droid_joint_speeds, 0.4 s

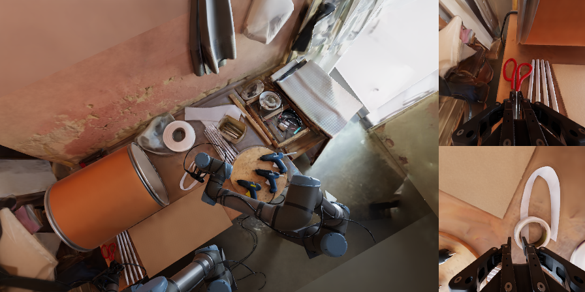R joints -42 -135 -68 -68 89 -79, 602 170 60, -1 0 -100, 79 61 -1, 28. L joints 0 -115 -123 -20 55 71, 285 834 41, 60 16 -79, 26 -97 0, 15. Camera 345 183 1400, 27 -10 -96, -34 -94 0

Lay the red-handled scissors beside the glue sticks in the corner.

[0.00, 0.00, 0.00, 0.00, 0.00, 0.00, 0.69, 0.00, -0.01, 0.01, 0.01, 0.00, -0.02, 1.00]
